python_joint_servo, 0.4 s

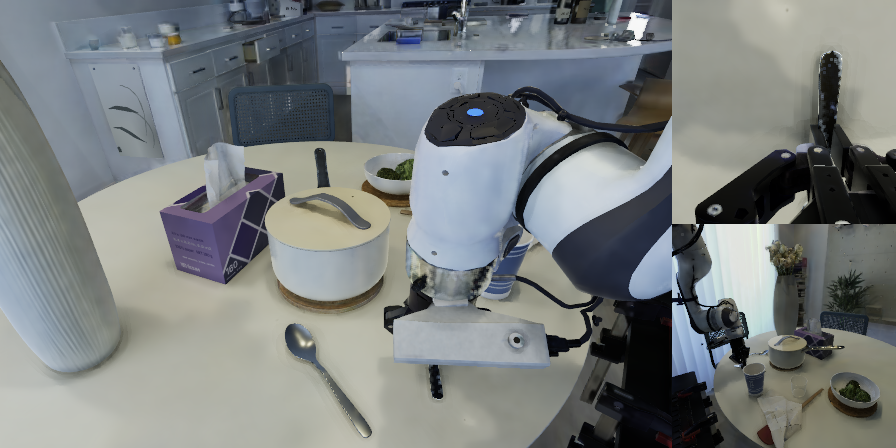R joints 36 21 -15 -146 -29 165 110, 415 140 16, 8 -19 -98, 87 48 -2, 12. Camera 302 503 435, 50 -70 -51, -82 -57 -3
arm.servo_j([0.621, 0.368, -0.259, -2.549, -0.503, 2.882, 1.917])
arm.gripper.move(0.012)

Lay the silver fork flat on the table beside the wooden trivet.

arm.servo_j([0.631, 0.390, -0.262, -2.516, -0.502, 2.883, 1.921])
arm.gripper.move(0.000)
